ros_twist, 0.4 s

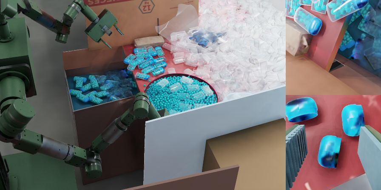R 592 -378 58, 45 -20 -87, -41 -91 0, 42. L 484 342 120, 58 -3 -82, -77 -35 -53, 86. Camera 173 -1547 1461, 17 72 -67, 97 -24 0

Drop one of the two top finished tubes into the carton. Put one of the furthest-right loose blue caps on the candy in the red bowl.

right_twist: {linear: {x: 0.000, y: 0.000, z: 0.000}, angular: {x: 0.00, y: 0.00, z: 0.00}}
right_gripper: {position: 0.040}
left_twist: {linear: {x: 0.005, y: -0.047, z: 0.051}, angular: {x: -0.17, y: -0.02, z: 0.16}}
left_gripper: {position: 0.086}
